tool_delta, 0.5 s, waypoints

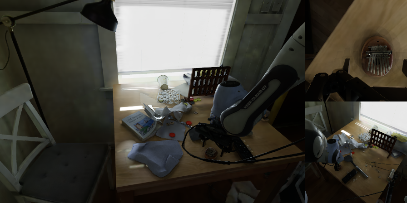R 296 617 580, 3 100 0, -75 2 66, 84. Camera 646, 2 53 85, 100 -3 0

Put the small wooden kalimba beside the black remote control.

R503504516497502498501
